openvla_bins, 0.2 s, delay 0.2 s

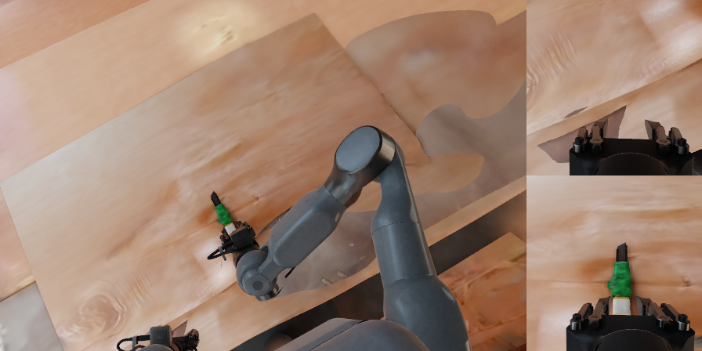R -95 148 1170, -28 -22 93, 87 -47 16, 39. L -214 416 1061, -3 9 100, 99 -10 4, 56. Camera 1210, 0 -31 -95

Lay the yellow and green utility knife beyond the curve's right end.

128 130 132 128 128 128 161 128 128 128 128 128 128 161
